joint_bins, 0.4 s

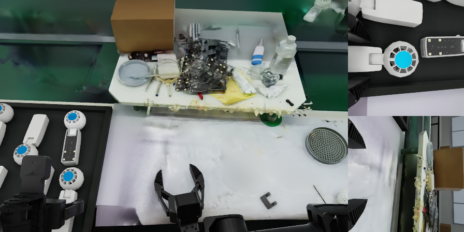R joints -22 -28 76 -109 -38 -3 -83, 420 -57 29, 96 -17 -24, -17 -98 0, 78. L joints -82 71 -95 -118 111 45 37, 431 239 33, 39 -17 -91, -39 -92 1, 57. Camera 153 51 743, 51 -20 -84, -36 -93 0

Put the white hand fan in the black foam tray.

128 128 128 128 128 128 128 212 113 133 136 123 150 144 138 157
